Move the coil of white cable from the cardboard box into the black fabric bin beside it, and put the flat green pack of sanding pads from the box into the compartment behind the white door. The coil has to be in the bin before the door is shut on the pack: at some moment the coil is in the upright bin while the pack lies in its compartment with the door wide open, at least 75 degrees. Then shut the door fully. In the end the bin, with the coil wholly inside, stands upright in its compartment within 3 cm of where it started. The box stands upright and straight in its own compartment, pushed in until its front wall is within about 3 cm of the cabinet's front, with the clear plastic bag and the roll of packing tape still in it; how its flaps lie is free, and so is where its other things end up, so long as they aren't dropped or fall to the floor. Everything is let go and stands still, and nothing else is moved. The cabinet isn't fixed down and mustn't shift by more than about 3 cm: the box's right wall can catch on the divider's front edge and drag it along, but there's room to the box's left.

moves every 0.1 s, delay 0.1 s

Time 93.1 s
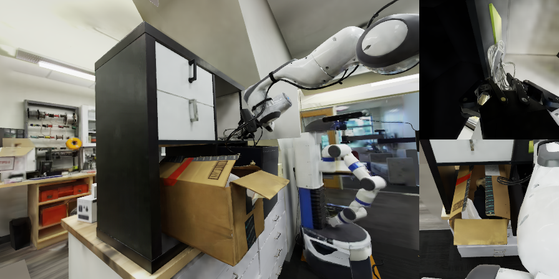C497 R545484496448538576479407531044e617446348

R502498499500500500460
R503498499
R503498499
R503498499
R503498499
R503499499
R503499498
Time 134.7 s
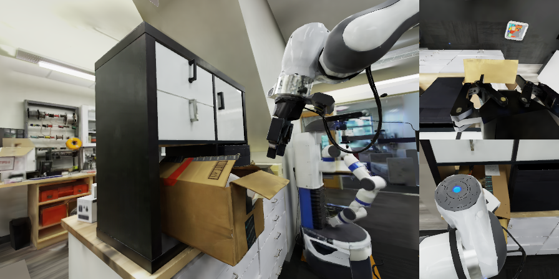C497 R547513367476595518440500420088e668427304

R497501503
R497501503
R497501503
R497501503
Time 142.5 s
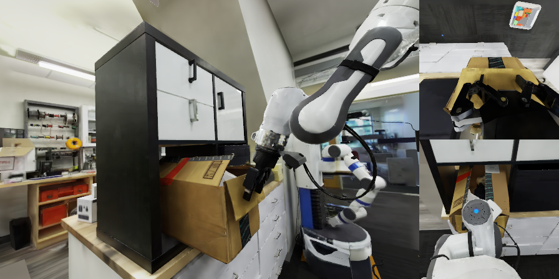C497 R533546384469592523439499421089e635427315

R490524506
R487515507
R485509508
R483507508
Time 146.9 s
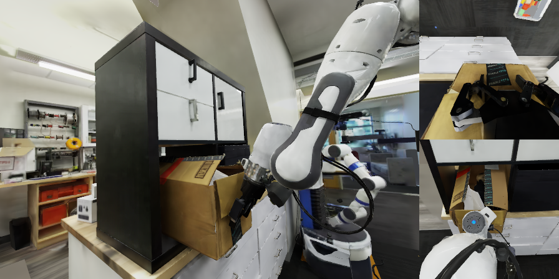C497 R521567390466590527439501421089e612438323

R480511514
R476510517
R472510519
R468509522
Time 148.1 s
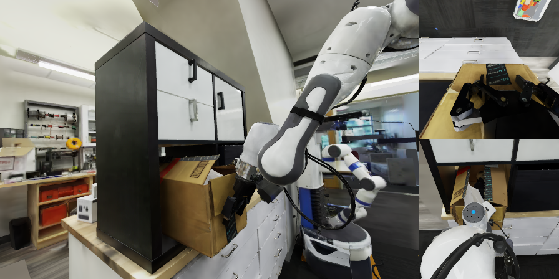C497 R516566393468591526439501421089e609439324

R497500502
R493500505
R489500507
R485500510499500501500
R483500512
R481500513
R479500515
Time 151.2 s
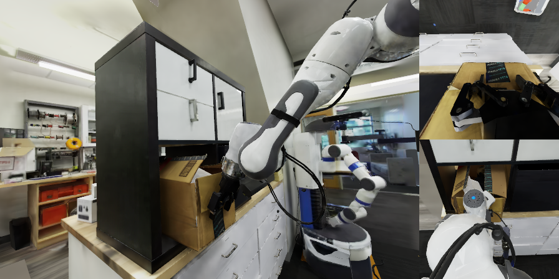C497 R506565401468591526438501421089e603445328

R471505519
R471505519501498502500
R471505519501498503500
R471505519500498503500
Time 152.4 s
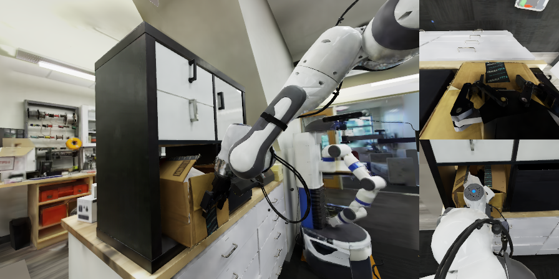C497 R499564405468591526438500421089e600448331

R472504518501498502500
R471504518501498502500
R471504518501498502500
R471504519501498502500
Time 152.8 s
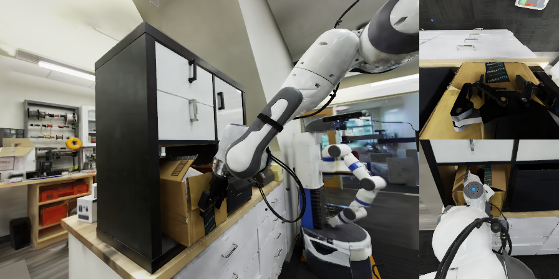C497 R497564407468591526438501421089e599450332

R472504519501498502500
R472504519501498503500
R473504519501498503500
R473504519500498503500
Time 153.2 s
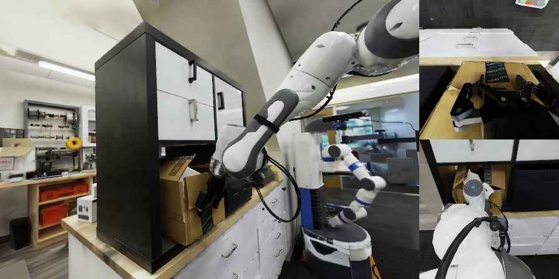C497 R495564408468591526439501421089e597451332

R472504519500498502500
R472503519500498502500
R471503519500498503500
R471503518501498503500
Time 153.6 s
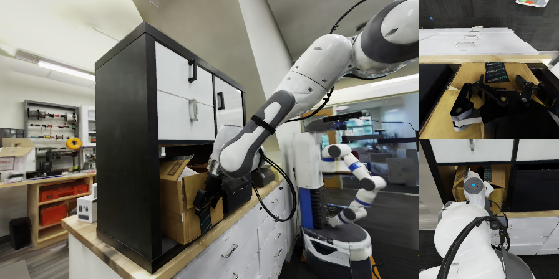C497 R493564410468591526438501421088e596453333

R472503518501498503500
R472503518501498503500
R472503518500498503500
R472503518500498503500
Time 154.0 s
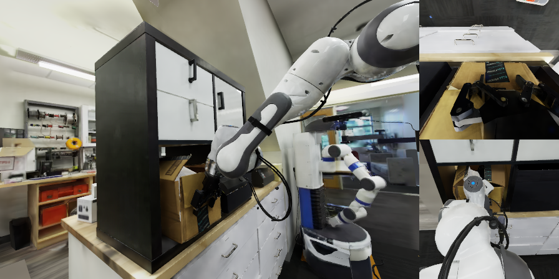C497 R491564411468591526439501421089e595455334

R472503518500498503500
R474503517500498503500
R476503515500498503500
R478503513500498503500
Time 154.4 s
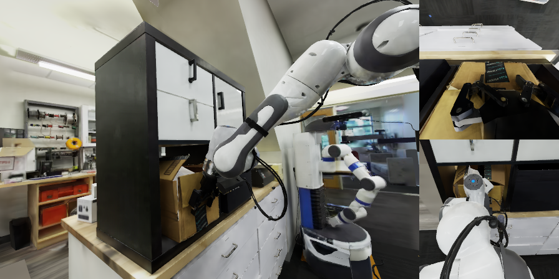C497 R489564413468591526439501421089e594456335

R480503512500498503500
R481503512500498503500
R481503512500498503500
R481503512500498503500
R481503512500498503500
R481503512500498503500
R481503512500498503500
R481503512500498503500
R481503512500498503500
R481503512500498503500
R500500500500500500500
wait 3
R511499492
R521498484499499500500
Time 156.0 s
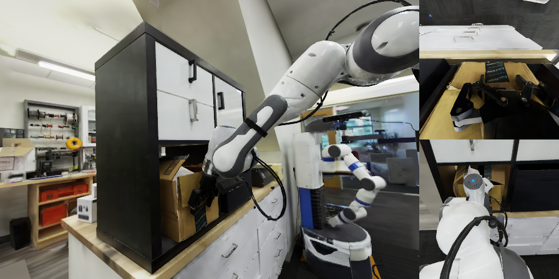C497 R488564413468591526439501421089e594456335

R532496477
R540495470497498499500
R544490467496498497500
R546486465496497497500
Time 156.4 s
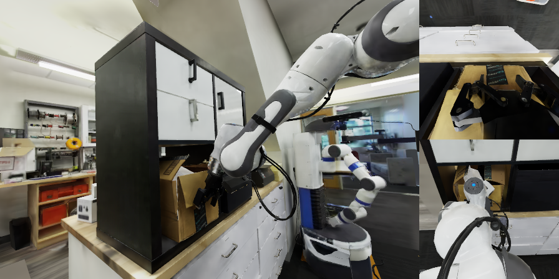C497 R493563411467590527438501421089e597452333

R539487468496497497500
R542483466496497496500
R545480464496498495500
R548473462495498494500
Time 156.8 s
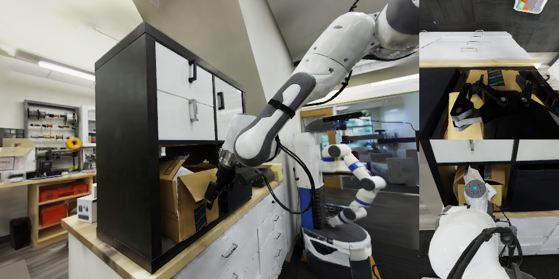C497 R505556403468591525439500421089e607442328

R549466462495499494500
R546455465496500496500
R543448468496500497500
R539444470497500497500
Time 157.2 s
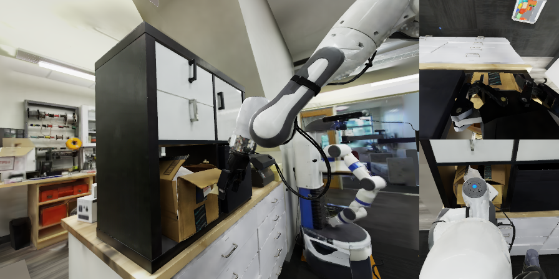C497 R516544396471593523440501420089e620433322

R537443472497500498500
R527462478497500498500
R518482484497500498500
R510500489498500498500
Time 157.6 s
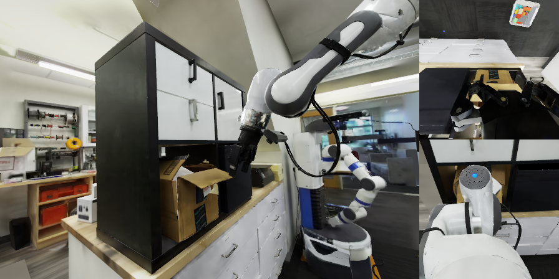C497 R524527390470593522440500420089e635427315

R504509492498500497500
R501511494498500497500
R500509495
R499507496
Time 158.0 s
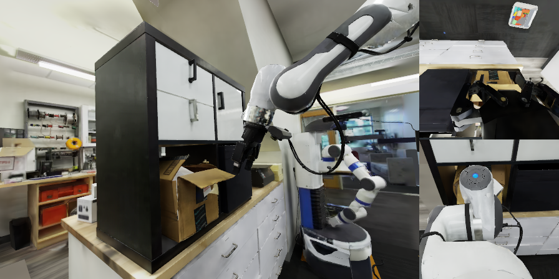C497 R526526389471593521440500420089e638427314

R498505498
R497504500
R497502501
R497501502
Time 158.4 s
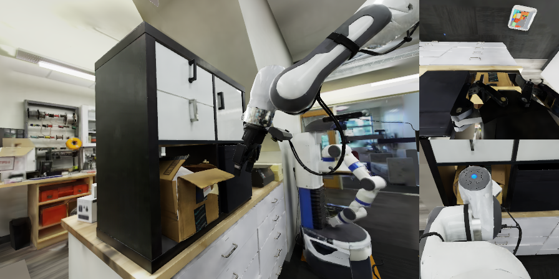C497 R527527388472594520440500420089e637427314

R497499502
R496498502
R497498502
R498499501
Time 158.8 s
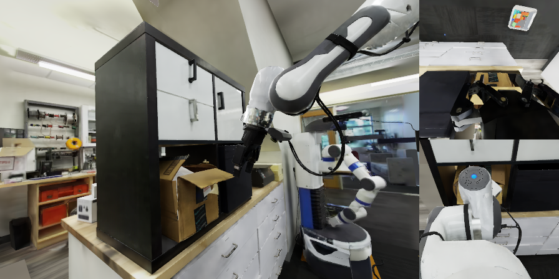C497 R526528388473594520440500420089e637427314

hold
hold
hold
hold
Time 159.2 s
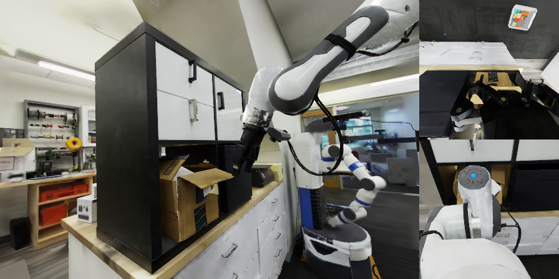C497 R526528388473594520440500420089e636427314

hold
hold
hold
hold
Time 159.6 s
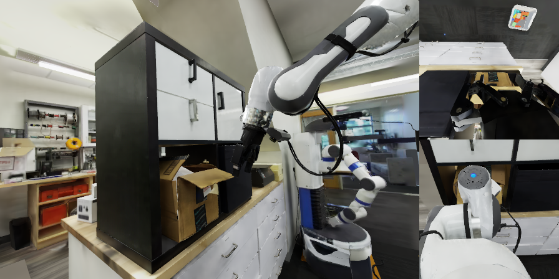C497 R526528388473594520440500420089e636427314

hold
hold
hold
hold
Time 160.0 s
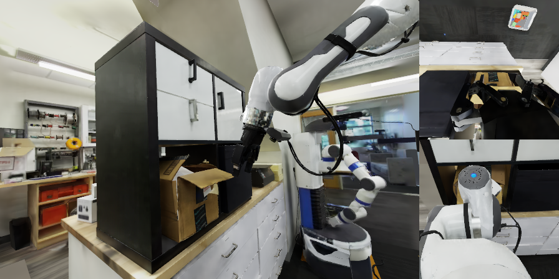C497 R526528388473594520440500420089e636427314

hold
hold
hold
hold
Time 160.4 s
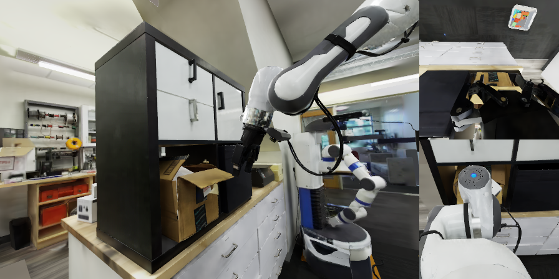C497 R526528388473594520440500420089e636427314

done
